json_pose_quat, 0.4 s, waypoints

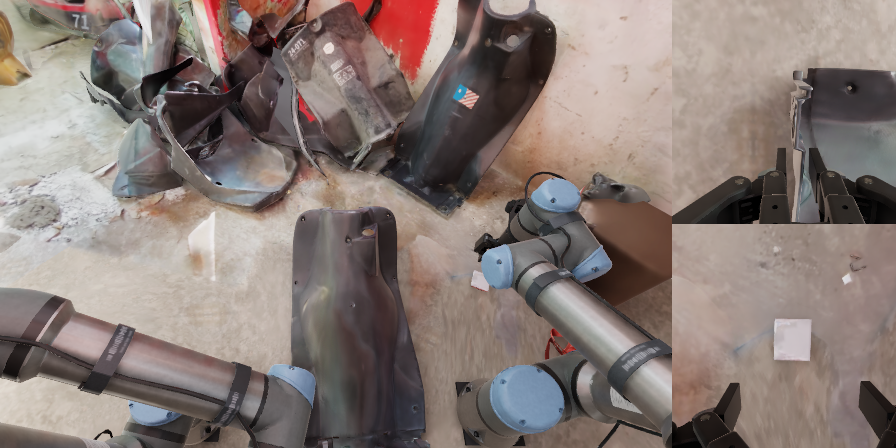R 334 -401 129, 5 -1 -100, -34 -94 -1, 87. L -112 36 119, 31 5 -95, 94 13 31, 19. Camera -134 40 980, 57 -2 -82, 1 -100 3
{"right": {"position": [0.334, -0.401, 0.129], "rotation": [0.002, 0.985, -0.171, 0.024], "gripper": 0.087}, "left": {"position": [-0.112, 0.036, 0.119], "rotation": [0.102, 0.646, 0.746, 0.123], "gripper": 0.019}}

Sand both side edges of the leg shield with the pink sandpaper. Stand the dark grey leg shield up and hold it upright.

{"right": {"position": [0.332, -0.399, 0.100], "rotation": [0.000, 0.983, -0.181, 0.007]}, "left": {"position": [-0.112, 0.037, 0.119], "rotation": [0.101, 0.647, 0.745, 0.123], "gripper": 0.084}}
